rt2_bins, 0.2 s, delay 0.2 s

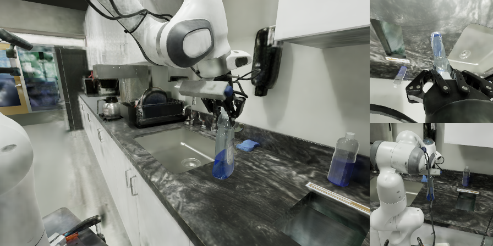R 503 -198 226, 41 -6 -91, 16 99 1, 41. Camera -15 -391 372, 79 54 -27, 56 -83 0

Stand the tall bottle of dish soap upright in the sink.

0 128 128 129 128 128 128 254
